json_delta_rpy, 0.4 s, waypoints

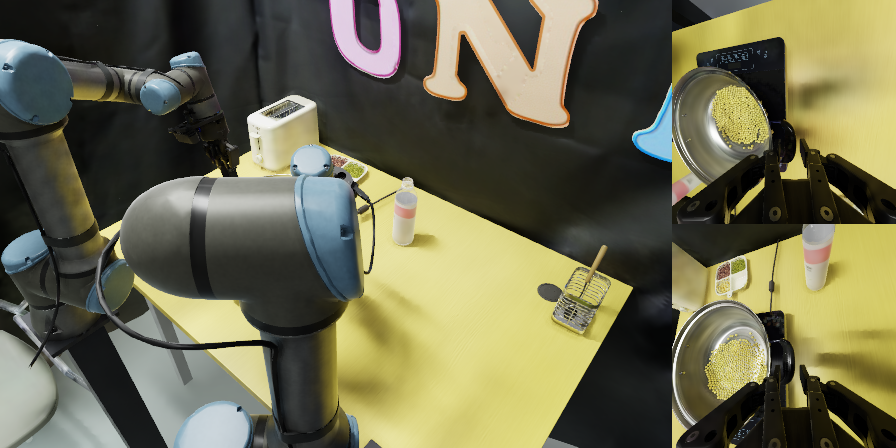R 483 -65 155, 33 24 -91, 0 -97 -26, 32. L 496 289 159, 0 -26 -96, 0 96 -26, 33. Camera -120 -666 912, 56 52 -65, 67 -75 -2

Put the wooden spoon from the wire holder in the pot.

{"right": {"position": {"x": -8.0, "y": -5.8, "z": 24.3}, "rotation": {"roll": 0.2, "pitch": -0.4, "yaw": 0.0}, "grip": 0.45}, "left": {"position": {"x": 0.9, "y": 7.6, "z": 25.4}, "rotation": {"roll": -0.1, "pitch": 0.2, "yaw": 0.0}, "grip": 0.83}}
